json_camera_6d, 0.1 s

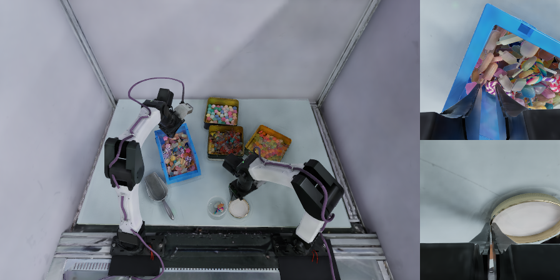R 102 244 962, 0 57 82, 51 70 -49, 1. L -173 -29 1042, 22 23 95, 71 63 -32, 15. Camera 951, 0 -56 -83
{"right": {"position": [0.102, 0.244, 0.962], "rotation": [0.857, -0.423, 0.294, 0.515, 0.703, -0.491], "gripper": 0.001}, "left": {"position": [-0.173, -0.029, 1.042], "rotation": [0.670, -0.741, 0.028, 0.709, 0.629, -0.320], "gripper": 0.015}}

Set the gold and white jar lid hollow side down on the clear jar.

{"right": {"position": [0.102, 0.244, 0.962], "rotation": [0.858, -0.422, 0.293, 0.514, 0.704, -0.490], "gripper": 0.000}, "left": {"position": [-0.163, -0.033, 1.039], "rotation": [0.805, -0.579, -0.131, 0.512, 0.788, -0.341], "gripper": 0.015}}
